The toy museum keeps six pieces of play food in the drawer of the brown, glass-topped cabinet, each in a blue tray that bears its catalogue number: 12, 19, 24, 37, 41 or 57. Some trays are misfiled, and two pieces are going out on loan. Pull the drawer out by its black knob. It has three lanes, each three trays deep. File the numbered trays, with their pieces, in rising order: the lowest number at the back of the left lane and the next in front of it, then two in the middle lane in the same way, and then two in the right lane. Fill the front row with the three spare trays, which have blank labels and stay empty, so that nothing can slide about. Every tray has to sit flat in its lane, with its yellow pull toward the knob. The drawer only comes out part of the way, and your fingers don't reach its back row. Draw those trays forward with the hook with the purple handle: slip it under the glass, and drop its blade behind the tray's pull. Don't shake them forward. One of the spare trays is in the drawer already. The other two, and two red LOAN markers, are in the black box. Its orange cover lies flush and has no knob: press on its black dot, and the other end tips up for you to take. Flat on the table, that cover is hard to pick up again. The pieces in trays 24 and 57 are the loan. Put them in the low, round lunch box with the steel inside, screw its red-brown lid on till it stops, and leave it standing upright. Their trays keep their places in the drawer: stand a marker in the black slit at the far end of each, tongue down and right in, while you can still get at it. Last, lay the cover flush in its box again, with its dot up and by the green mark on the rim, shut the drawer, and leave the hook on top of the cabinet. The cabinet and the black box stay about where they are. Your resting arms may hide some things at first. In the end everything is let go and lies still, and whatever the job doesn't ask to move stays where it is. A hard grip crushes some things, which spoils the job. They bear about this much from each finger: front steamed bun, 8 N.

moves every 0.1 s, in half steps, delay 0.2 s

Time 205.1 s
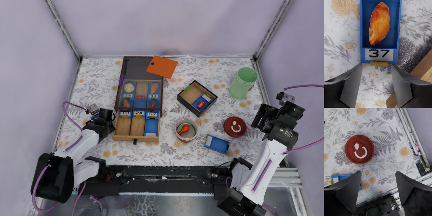C560 R606689342530572563591500458064 L420734354462576552582502557053

L503500507
L501500506
hold
hold
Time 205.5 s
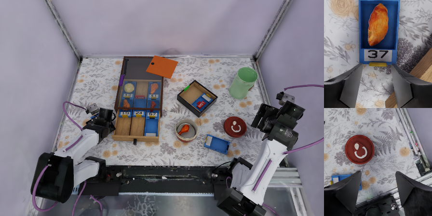C560 R606689342530572563591500458064 L420734355462576553582502557053

hold
hold
hold
L500500500500500500460
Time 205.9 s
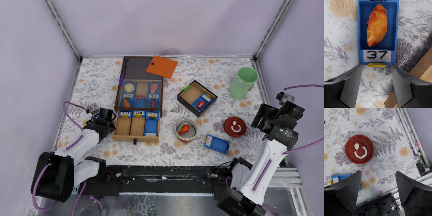C560 R606689342530572563591500458064 L420734355462576553582501557053

L500500500500500500460
L500500500500500500460
L500500500500500500472
L500500500500500500472
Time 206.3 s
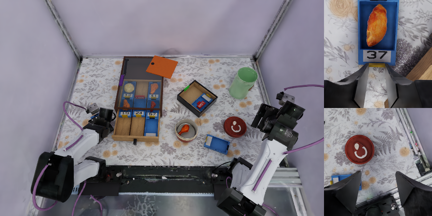C560 R606689342530572563591500458064 L420734355462576553582502557029

L500500500500500500472
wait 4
L500480500
L500462500
L503424495499502497490
L508390495
L528370475501512491490
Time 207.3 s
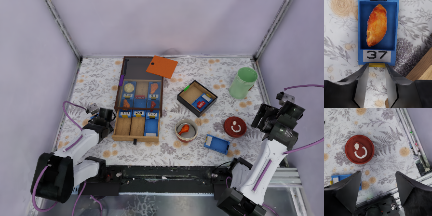C560 R606689342530572563591500458064 L420733355462576553582502557029

L543374447494522487490
L563402422485532483490
L574422412478538479490
L584454423476540475490
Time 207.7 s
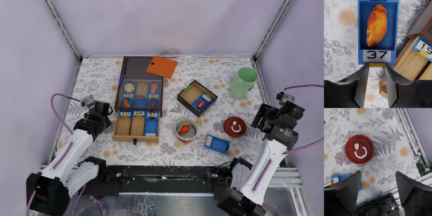C560 R606689342530572563591500458064 L424713355468573560586496551029

L588476432475542472490
L591490449478542472490
L597492462479544470490
L605488483483542468490
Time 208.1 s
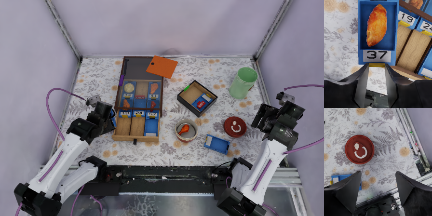C560 R606689342530572563591500458064 L436706346487580558594491533029

L610484498484542469490
L598484505488534474490
L592488515492530476490
L582488521492526479490
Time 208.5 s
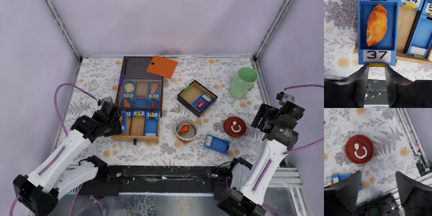C560 R606689342530572563591500458064 L448707343505587550597484517029

L575488524493522481490
L569488522495522482490
L561484520498520485490
L548486514499516487490
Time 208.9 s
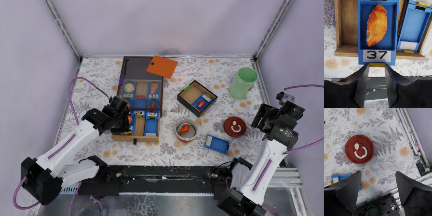C560 R606689342530572563591500458064 L457710345512590541598482510029

L537488512497512489490
L530492509496510491490
L525494506497508493490
L522494507496506495490
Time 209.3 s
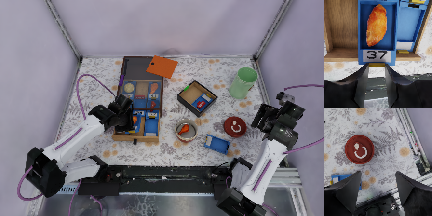C560 R606689342530572563591500458064 L461712346515592537598481507029

L522494507496506495490
L522490507497506493490
L523484505501506491490
L523478505502506489490
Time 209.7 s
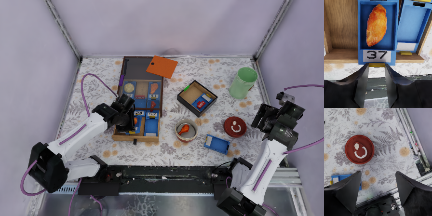C560 R606689342530572563591500458064 L461715346513593533598484507029

L523478505503506488490
L523478505503506488490
L522478507503506488490
L518478505504506490490
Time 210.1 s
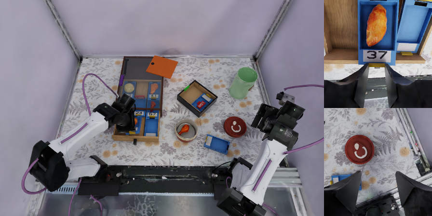C560 R606689342530572563591500458064 L461715346512594533599485507029

L514484504502504494490
L506492502
hold
hold
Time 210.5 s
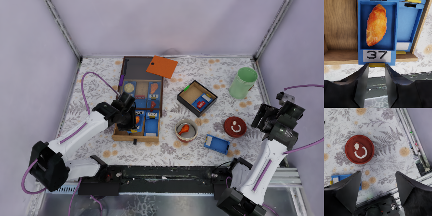C560 R606689342530572563591500458064 L464713347517593534598480505029

hold
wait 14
L498510496496500502506
L498520496494500506500
L498530496489500510500
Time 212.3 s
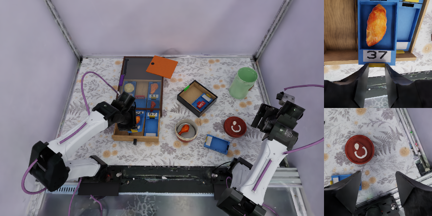C560 R606689342530572563591500458064 L464712347518593533598480505029

L496538495488500511500
L495530497489500510500
L496516500496498507500
L492508502
